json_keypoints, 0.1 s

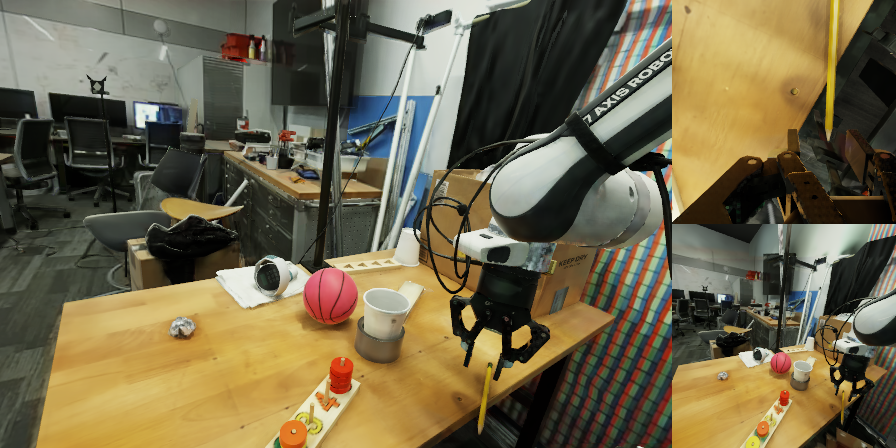R 349 -8 85, -5 12 -99, -90 -44 -1, 35. Camera 131 433 418, 80 -53 -30, -52 -85 10
{"arm": {"points": [354.5, -22.5, 204.2, 373.5, 3.8, 85.4, 323.7, -20.4, 84.9]}}

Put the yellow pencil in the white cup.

{"arm": {"points": [334.2, -14.5, 203.9, 358.5, 3.8, 84.6, 309.3, -21.9, 83.5]}}
